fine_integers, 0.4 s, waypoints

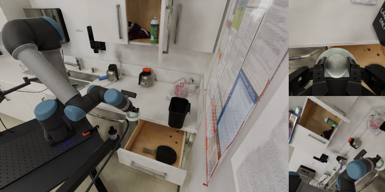R 413 -258 185, 57 25 -79, 40 -91 0, 41. Camera 15 -805 770, 55 60 -57, 74 -67 0
41297,-25767,18502,-27868,-5897,-9652,4076

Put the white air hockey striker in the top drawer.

50921,-32825,393,-27435,-6901,-9516,81
